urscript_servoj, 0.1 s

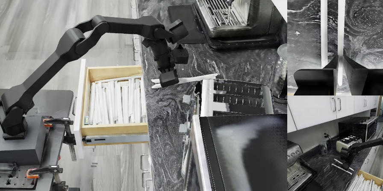R joints 24 145 125 -54 8 22, 515 206 31, 32 -1 -95, 1 -100 2, 8. Camera 355 -771 864, 4 74 -68, 100 -6 0
servoj([0.4233, 2.5328, 2.1895, -0.9396, 0.1385, 0.3877])
rq_move(231)

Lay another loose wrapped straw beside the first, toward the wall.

servoj([0.4213, 2.5411, 2.1910, -0.9315, 0.1368, 0.3888])
rq_move(235)
